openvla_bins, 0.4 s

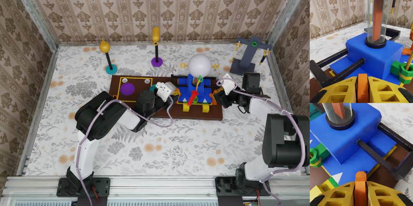R 267 -40 1016, -48 -16 86, 75 -59 31, 10. L 93 -51 1025, 76 -49 43, 65 65 -40, 9. Camera 959, -3 -50 -87

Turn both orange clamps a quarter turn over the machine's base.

129 131 127 125 105 88 0 125 130 129 128 150 169 0
